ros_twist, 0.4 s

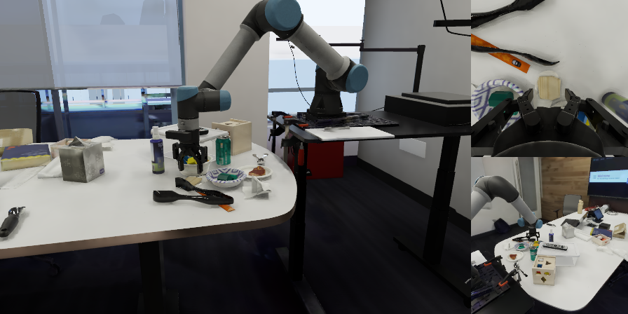R 653 286 54, 0 0 -100, 80 -60 0, 71. Camera 712 1554 478, -17 -94 -29, -98 18 -1

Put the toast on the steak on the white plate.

twist: {linear: {x: 0.000, y: 0.000, z: -0.059}, angular: {x: 0.00, y: 0.00, z: 0.00}}
gripper: {position: 0.071}
